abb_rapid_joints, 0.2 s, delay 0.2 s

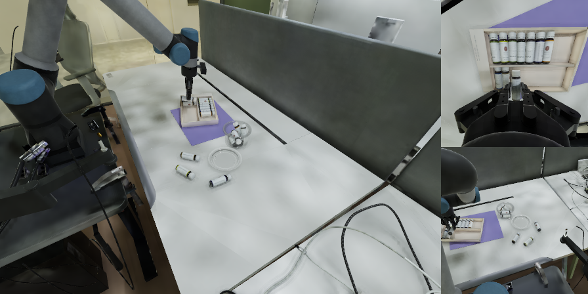R joints -183 -57 104 -131 -88 18, 575 110 83, -11 4 -99, -37 -93 0, 22. Camera 218 -810 583, 38 64 -66, 86 -51 0
MoveAbsJ [-183.3,-56.9,104.4,-130.8,-87.9,18.5], vmax, fine, tool0;
g_MoveTo 21.6;

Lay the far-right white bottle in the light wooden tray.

MoveAbsJ [-183.3,-54.4,105.5,-134.4,-87.9,18.6], vmax, fine, tool0;
g_MoveTo 9.7;
